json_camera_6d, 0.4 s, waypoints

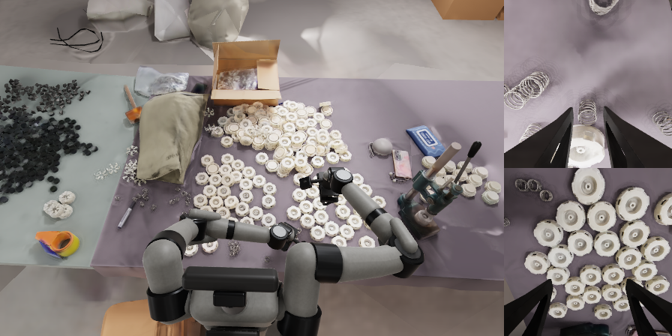R 288 107 1167, 0 56 83, 0 -83 56, 79. L 128 314 1210, 1 56 83, -58 68 -45, 32. Camera 1203, 0 -56 -83
{"right": {"position": [0.288, 0.107, 1.167], "rotation": [-1.000, 0.001, 0.003, 0.001, -0.827, 0.562], "gripper": 0.079}, "left": {"position": [0.128, 0.314, 1.210], "rotation": [0.816, 0.476, -0.329, -0.579, 0.677, -0.454], "gripper": 0.032}}

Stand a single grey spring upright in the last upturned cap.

{"right": {"position": [0.287, 0.106, 1.166], "rotation": [-1.000, -0.005, 0.000, 0.005, -0.827, 0.562], "gripper": 0.079}, "left": {"position": [0.129, 0.315, 1.211], "rotation": [0.814, 0.476, -0.333, -0.581, 0.679, -0.449], "gripper": 0.007}}
